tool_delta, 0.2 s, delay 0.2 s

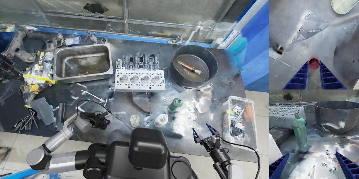R 459 956 137, -29 24 93, 96 3 29, 103. L -191 1102 193, 47 87 17, 51 -11 -85, 24. Camera 1165, 1 92 39, 100 -1 0

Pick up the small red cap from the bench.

L583525499479530448476
